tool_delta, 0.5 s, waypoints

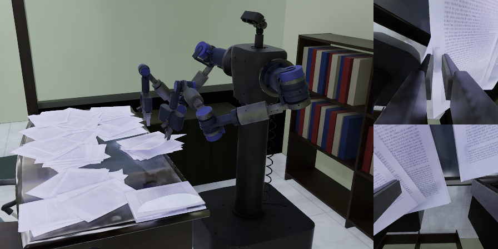R -247 782 2199, -1 100 0, -31 0 95, 90. L -105 779 1929, -18 97 16, -72 -24 65, 10. Camera 881, 0 34 94, 100 0 0

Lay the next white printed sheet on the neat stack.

R498499501 L653431480503495526490
